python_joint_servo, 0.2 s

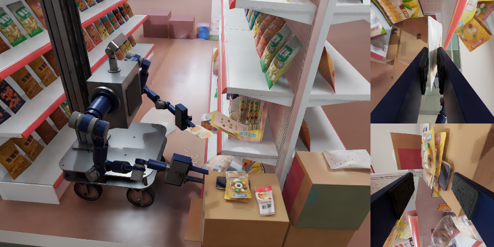R joints -107 98 118 -134 45 57 48, 566 -331 342, 94 15 -32, -31 -6 -95, 52. L joints -67 -66 133 -122 -18 0 -74, 459 114 308, 67 -75 -1, 2 0 100, 10. Torso joints 77. Head 0 48. Camera 617 -1272 1288, -12 82 -56, 99 14 0
right.servo_j([-1.867, 1.708, 2.065, -2.336, 0.785, 0.995, 0.840])
right.gripper.move(0.052)
left.servo_j([-1.176, -1.149, 2.323, -2.128, -0.312, 0.001, -1.285])
left.gripper.move(0.010)
torso.move(0.077)
head.move(0.000, 0.838)

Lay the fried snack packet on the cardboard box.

right.servo_j([-2.137, 1.674, 1.870, -2.339, 1.002, 0.624, 0.648])
left.gripper.move(0.006)
head.move(0.000, 0.840)
